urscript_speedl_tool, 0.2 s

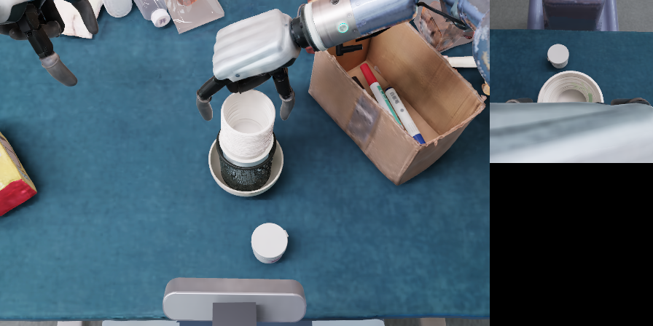R 8 664 382, 0 86 -51, -100 -1 -2, 91, tips -19 76 134, -30 156 143, -34 76 91, -46 75 79, -60 76 58. L -202 576 417, 63 74 -25, 10 24 97, 85, tips 6 77 133, 18 154 138, 25 79 87, 42 76 78, 55 79 64. Camera 859, 1 91 42, 100 -1 0

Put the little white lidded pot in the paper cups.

speedl(in_tool([0.033, 0.001, -0.032, 0.00, 0.01, 0.00]), a=5) # right
rq_move(14) # right
set_thumb([0.000, 0.000, 0.000]) # right
set_index([0.000, 0.000, 0.000]) # right
set_middle([0.000, 0.000, 0.000]) # right
set_ring([0.000, 0.000, 0.000]) # right
set_little([0.000, 0.000, 0.000]) # right
speedl(in_tool([0.000, 0.000, 0.000, 0.00, 0.00, 0.00]), a=5) # left
rq_move(28) # left
set_thumb([0.000, 0.000, 0.000]) # left
set_index([0.000, 0.000, 0.000]) # left
set_middle([0.000, 0.000, 0.000]) # left
set_ring([0.000, 0.000, 0.000]) # left
set_little([0.000, 0.000, 0.000]) # left
